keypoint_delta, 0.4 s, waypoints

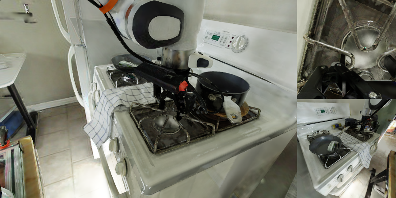R 83 311 408, 0 100 0, -70 0 72, 69. Camera 348, 2 53 85, 100 -4 0

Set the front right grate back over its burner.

R499505499472501530528500473
